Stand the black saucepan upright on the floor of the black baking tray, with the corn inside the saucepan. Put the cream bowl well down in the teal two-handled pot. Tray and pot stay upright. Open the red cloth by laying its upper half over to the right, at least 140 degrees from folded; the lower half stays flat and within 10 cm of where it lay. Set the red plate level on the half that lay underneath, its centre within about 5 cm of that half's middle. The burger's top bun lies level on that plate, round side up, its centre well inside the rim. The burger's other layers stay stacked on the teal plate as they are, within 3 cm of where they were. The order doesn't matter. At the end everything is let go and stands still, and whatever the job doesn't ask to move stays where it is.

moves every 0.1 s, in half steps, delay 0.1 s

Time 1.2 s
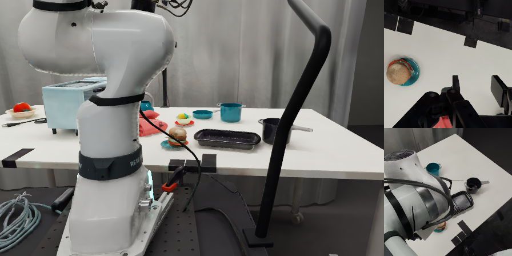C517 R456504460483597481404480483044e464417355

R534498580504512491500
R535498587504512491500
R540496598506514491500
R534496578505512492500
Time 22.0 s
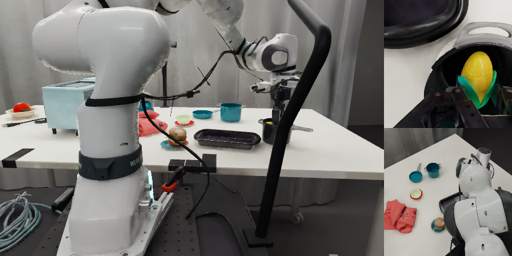C517 R583576486499600501547499588035e493458426

hold
hold
hold
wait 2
R502500499500500500514
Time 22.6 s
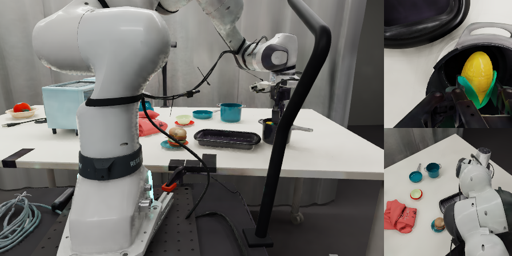C517 R583576486499600501547500588035e493458426

R502500499500500500513
R502500499500500500513
R502500499500500500507
hold
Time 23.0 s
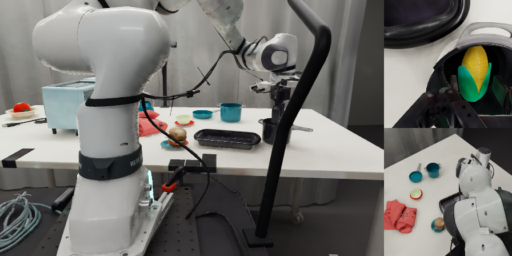C517 R583576486499600501547500588048e493457426

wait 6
R502482499
R502464499
R501444502
R498432504
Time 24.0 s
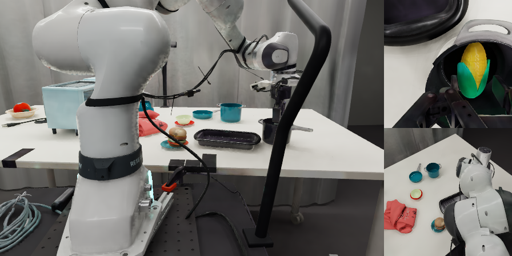C517 R584573486501600501547499588047e493456425

R495436508
R497446514
R504464526
R511476536
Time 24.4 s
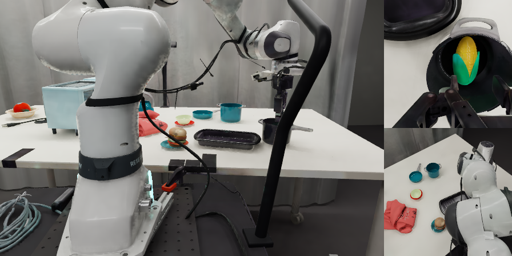C517 R584564487500600502547498588047e492453423

R521494548
R530506556
R531518547
R530532540
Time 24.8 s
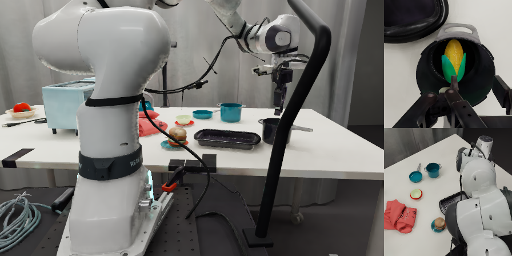C517 R586560493500600502547498588047e494455424

R525542536
R517546532
R512546528
R508544524
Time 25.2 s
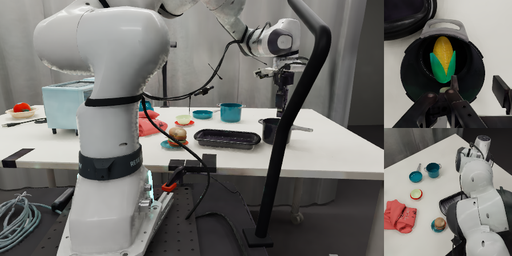C517 R589564495501600501547499588047e496460426

R505540520
R503536520
R503534520
R504534521
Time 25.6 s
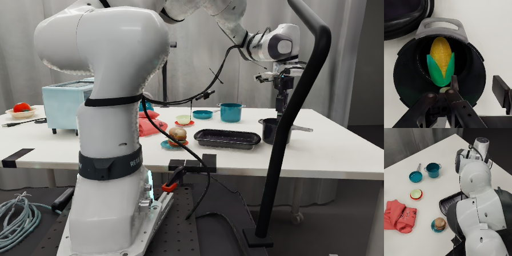C517 R589568495501600500547500588047e497463427

R504530521
R504526521
R503522520
R503518520
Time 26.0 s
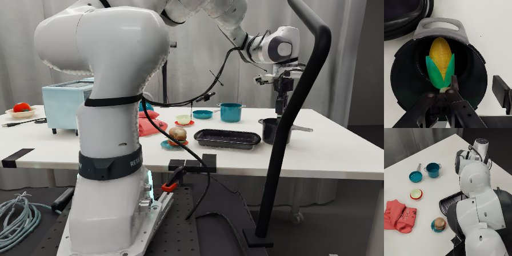C517 R589570496501600499547500588047e498465428

R502514518
R502510515
R501504509
hold
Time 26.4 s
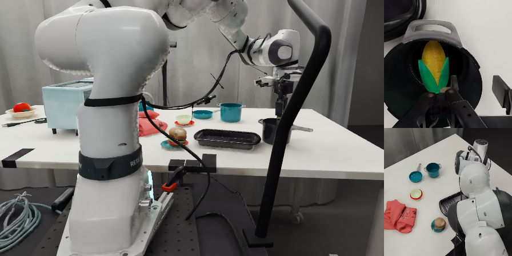C517 R590572498500600501547499588047e499467428

R497496499
R496494498
R498496497
R498498497
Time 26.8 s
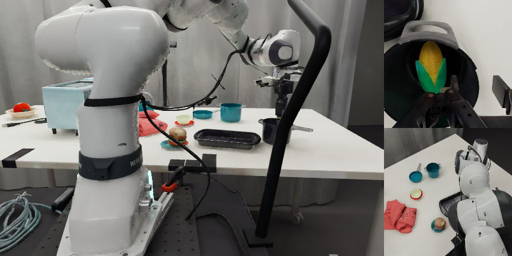C517 R590572498500600501547500588047e499468428

R498498497
R498498497
R498498497
R498498497
R498498497
R498498497
R498498497
R498498497
R498498497
R498498497
R498498497
R498498497
R499498498
R497498499
hold
